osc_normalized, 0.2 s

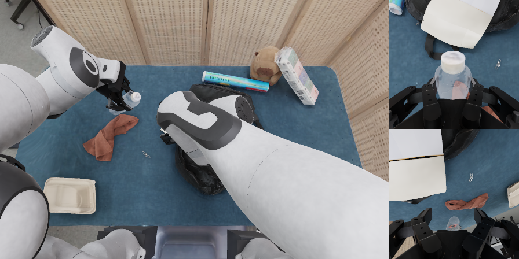R 408 91 173, 14 60 -79, -85 48 21, 75. L 512 255 167, 2 -35 -94, -100 3 -3, 50. Camera 148 -8 853, 36 2 -93, 6 -100 0

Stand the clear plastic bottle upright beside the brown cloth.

[-0.014, 0.119, -0.024, 0.108, -0.081, 0.195, -0.75, -0.149, 0.017, 0.042, -0.232, 0.011, 0.014, 0.77]
